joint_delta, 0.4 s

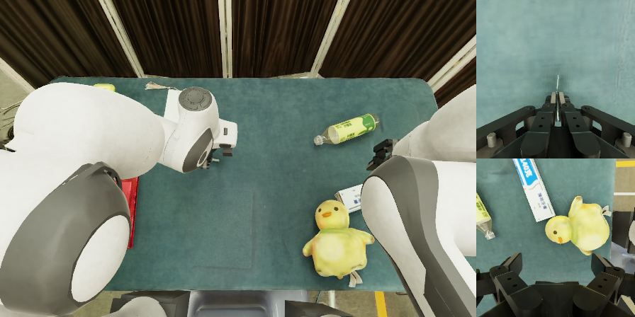R joints 1 -41 0 -154 -1 114 45, 331 -247 306, 2 -2 -100, -100 -3 -2, 85. L joints -7 20 -7 -138 7 158 24, 478 131 32, 0 1 -100, -100 -4 0, 2. Camera 157 17 846, 37 2 -93, 9 -100 1

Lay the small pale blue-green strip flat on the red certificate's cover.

L516422488475472446530498
